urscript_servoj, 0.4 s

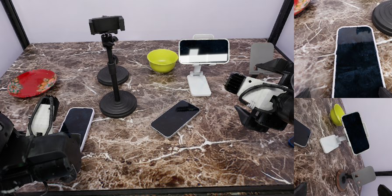R joints 82 56 20 -2 58 -29, 187 -199 152, 91 24 -33, 40 -38 83, 94. L joints -82 79 19 -21 -52 -73, 154 246 29, 79 1 -62, -5 -100 -8, 94. Camera -157 32 435, 75 -1 -66, -2 -100 -1
servoj([1.4259, 0.9725, 0.3460, -0.0280, 1.0122, -0.5108]) # right
rq_move(2) # right
servoj([-1.4310, 1.3783, 0.3337, -0.3699, -0.9056, -1.2696]) # left
rq_move(3) # left

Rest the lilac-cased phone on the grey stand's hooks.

rq_move(0) # right
servoj([-1.4102, 1.4421, 0.3026, -0.1583, -0.8579, -1.1974]) # left
rq_move(0) # left
